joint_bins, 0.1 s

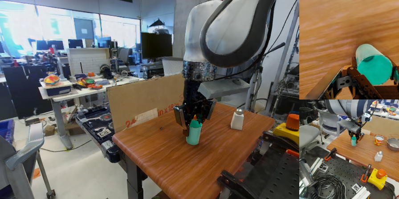R joints 2 24 5 -135 -7 159 22, 502 71 42, 0 0 -100, 15 99 0, 48. Camera 248 418 295, 77 -54 -34, -58 -81 0

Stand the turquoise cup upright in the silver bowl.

126 122 129 127 130 123 126 26
